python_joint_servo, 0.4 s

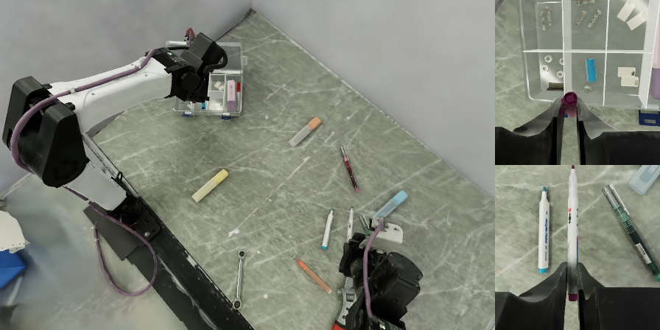R joints 20 88 47 -5 -9 -9, 350 -159 71, 60 38 -70, 53 -85 -1, 9. L joints 7 96 68 -38 -28 -28, 346 413 92, 30 51 -81, 69 -70 -18, 12. Camera 162 4 748, 21 22 -95, 72 -69 0
right.servo_j([0.341, 1.528, 0.817, -0.091, -0.155, -0.157])
right.gripper.move(0.009)
left.servo_j([0.126, 1.676, 1.181, -0.670, -0.497, -0.492])
left.gripper.move(0.012)

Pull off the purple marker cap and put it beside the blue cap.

right.servo_j([0.285, 1.657, 0.670, 0.230, -0.245, -0.224])
right.gripper.move(0.000)
left.servo_j([0.126, 1.692, 1.167, -0.591, -0.523, -0.457])
left.gripper.move(0.000)
